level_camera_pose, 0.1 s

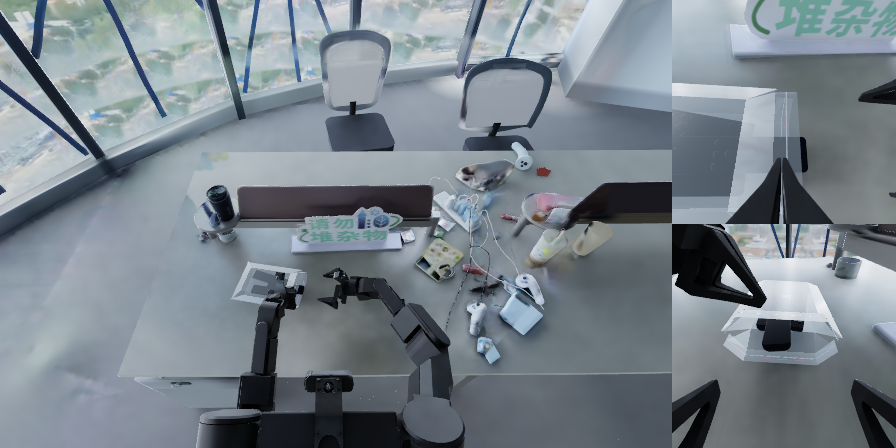R -50 1130 580, -94 28 17, 17 -2 98, 99. L -168 1114 564, 28 58 76, 96 -18 -21, 1. Camera 1211, 0 79 62, 100 0 0
R488782395406528517517498598099 L458778391528558576596482479001

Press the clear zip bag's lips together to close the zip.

R490785395406528519520500598100 L452770393534555576593470480000
